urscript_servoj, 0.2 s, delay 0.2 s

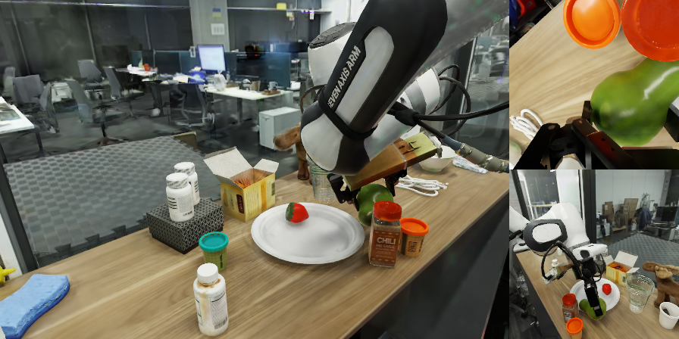R joints 63 48 -68 -130 27 144 18, 515 -149 71, -6 -45 -89, 64 67 -38, 63. Camera 289 432 376, 63 -68 -37, -74 -67 -4
servoj([1.1011, 0.8347, -1.1915, -2.2723, 0.4799, 2.5131, 0.3197])
rq_move(61)

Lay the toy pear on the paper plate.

servoj([1.1661, 0.8875, -1.1909, -2.1930, 0.4617, 2.4540, 0.4069])
rq_move(182)
